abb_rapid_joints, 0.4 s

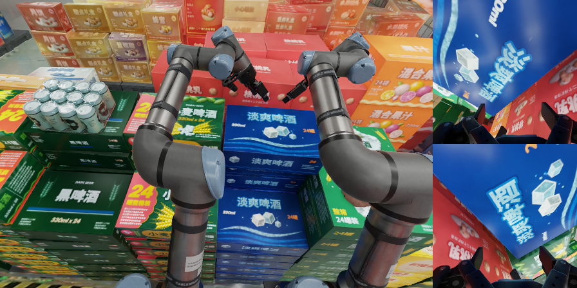R joints -94 -117 -54 -99 126 119, 681 -274 1308, 5 59 -80, -85 45 28, 88. L joints -100 -126 -41 -96 54 -130, 691 -171 1306, -1 -59 -81, 89 36 -28, 87. Camera -88 29 1857, 67 -1 -74, 1 -100 2
T_ROB_R: MoveAbsJ [-94.5,-117.0,-53.7,-98.6,126.4,118.8], vmax, fine, tool0;
T_ROB_R: g_MoveTo 87.6;
T_ROB_L: MoveAbsJ [-100.3,-125.9,-41.4,-96.2,54.1,-129.7], vmax, fine, tool0;
T_ROB_L: g_MoveTo 87.3;

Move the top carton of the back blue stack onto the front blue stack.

T_ROB_R: MoveAbsJ [-94.9,-119.1,-53.4,-96.5,128.0,122.6], vmax, fine, tool0;
T_ROB_L: MoveAbsJ [-99.9,-127.6,-41.5,-93.4,52.3,-133.7], vmax, fine, tool0;
